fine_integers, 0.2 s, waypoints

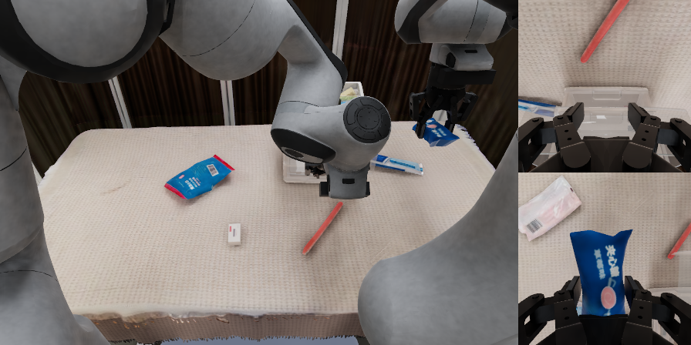R 491 -399 230, -18 0 -98, 1 100 0, 48. L 436 -168 149, 57 -1 -82, 1 100 0, 54. Camera -153 -36 675, 75 5 -66, 4 -100 -3
49112,-39916,23036,-190,-29655,47,4787,43641,-16760,14927,92,25315,-62,5350

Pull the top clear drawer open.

49104,-39890,23044,-189,-29660,47,830,43929,-16620,14714,-19,25325,-33,6107
